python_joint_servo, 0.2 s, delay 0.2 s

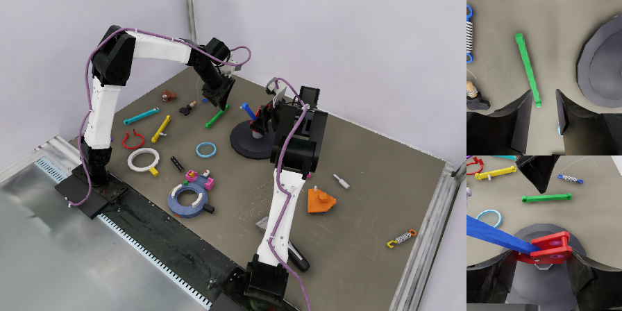R joints 20 131 95 -1 -64 -36, 459 17 100, 0 97 -26, 100 0 0, 70. L joints -13 117 93 -36 -1 -9, 464 189 81, 47 -10 -88, -9 -99 7, 35. Camera -230 -399 776, 54 42 -73, 60 -80 -1
right.servo_j([0.352, 2.294, 1.658, -0.017, -1.125, -0.624])
right.gripper.move(0.070)
left.servo_j([-0.234, 2.047, 1.619, -0.631, -0.014, -0.158])
left.gripper.move(0.035)

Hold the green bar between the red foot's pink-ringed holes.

right.gripper.move(0.029)
left.servo_j([-0.207, 2.185, 1.803, -0.823, -0.085, -0.274])
